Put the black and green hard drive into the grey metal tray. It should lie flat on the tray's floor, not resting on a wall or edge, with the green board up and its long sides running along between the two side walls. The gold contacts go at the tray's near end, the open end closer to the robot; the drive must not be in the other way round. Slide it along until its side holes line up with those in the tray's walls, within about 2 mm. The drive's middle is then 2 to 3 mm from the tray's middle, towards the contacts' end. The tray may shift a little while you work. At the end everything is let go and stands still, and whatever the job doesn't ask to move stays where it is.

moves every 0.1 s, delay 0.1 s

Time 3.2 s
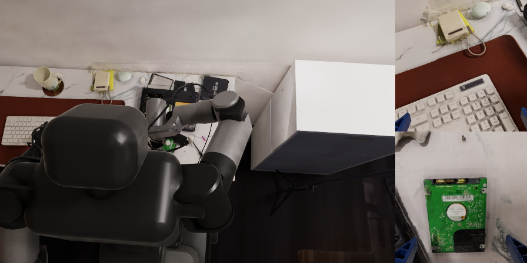C574 R462798327500600500464500407085e522697320 L371770332525558578594505467102e376714217

R502505501500500500495
R503510501500500500495
R504517500
R504522499
R504520498
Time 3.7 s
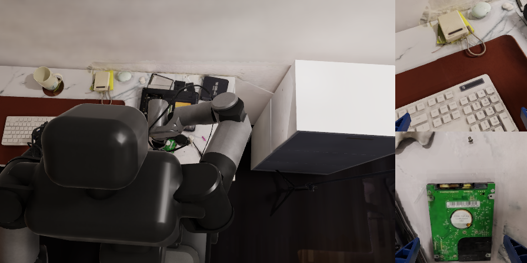C574 R463803328500600500464500407080e522698319 L371770332525558578594505467102e376714217

R502516498
R500511498
R500508498
R500504499
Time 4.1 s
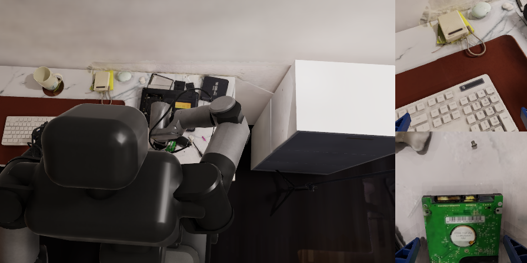C574 R464809328500600500464500407080e521701318 L371770332525558578594505467102e376714217

R500502499
hold
hold
hold
hold
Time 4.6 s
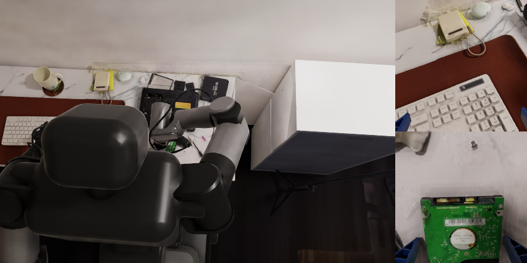C574 R464809328500600500464500407080e520702318 L371770332525558578594505467102e376714217

hold
hold
R500500500500500500478
R500500500500500500478
R500500500500500500488
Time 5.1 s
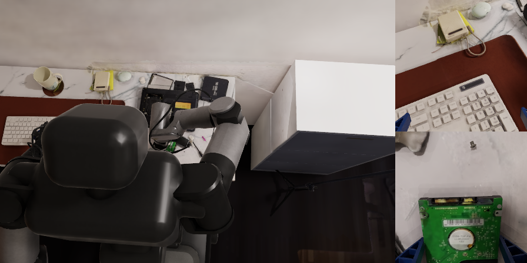C574 R464809328500600500464500407070e521702318 L371770332525558578594505467102e376714217

R500500500500500500489
R500500500500500500489
R500494500
R500487500
R500477501
R500470503
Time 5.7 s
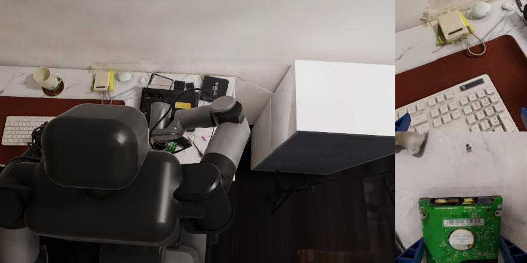C574 R464805327500600499464499407070e523700318 L371770332525558578594505467102e376714217

R508473507501509501490
R517479510501518501490
R531486513500529500490
R538490514500537500490
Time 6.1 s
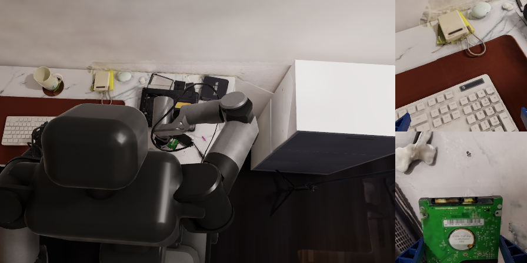C574 R470796330499600500441499420070e530695317 L371770332525558578594505467102e376714217

R543493515500539499490
R542494515500539500490
R542495515500540500490
R542497515500540500490
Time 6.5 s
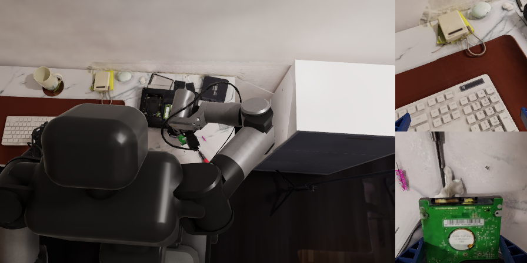C574 R488794336500600500406500467070e542692311 L371770332525558578594505467102e376714217

R541498516500540500490
R543498517500540500490
R542498517500540500490e517501482
R543499517500540500490e514502483
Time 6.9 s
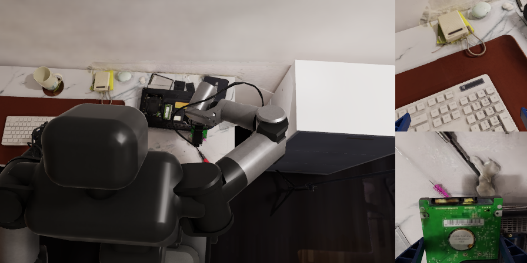C574 R503793342500600500402500519070e549691306 L371770332525558578594505467102e376714217

R542500515500541500490
R544500516501541499490
R543501517501540500490
R543502516500540500490
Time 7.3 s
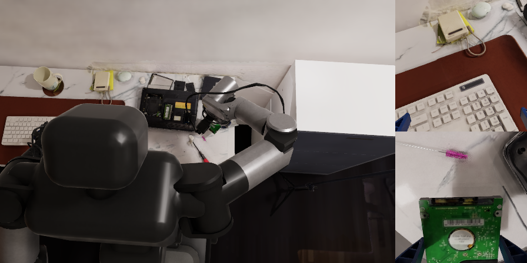C574 R522794349499600500436499577070e554691301 L371770332525558578594505467102e376714217

R537501514500533499490
R529501512500526500490
R518502508500518500490
R512502505500511500490
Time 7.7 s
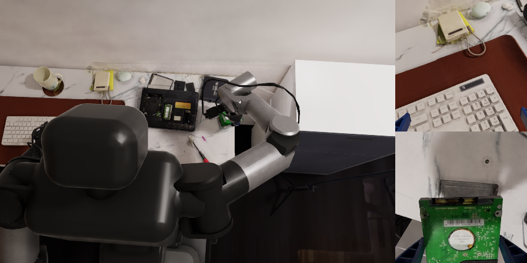C574 R536795353501600500471500596070e554692300 L371770332525558578594505467102e376714217

R503501503500505501490
R501499502
R498499501
hold
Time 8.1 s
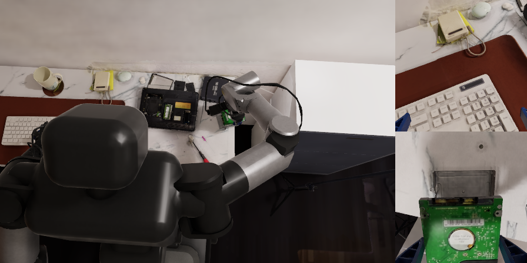C574 R537795354500600500476500597070e554692299 L371770332525558578594505467102e376714217

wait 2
R494501500503500501490
R489504500506500501490
R489512498505500501490
R489519497504500502490
R494520496
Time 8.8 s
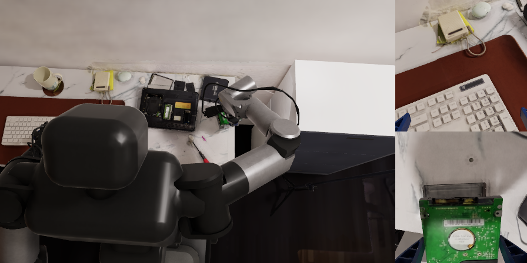C574 R532798355498600508476492597070e555693298 L371770332525558578594505467102e376714217

R499518496
R502512499
R501508499
R502504500
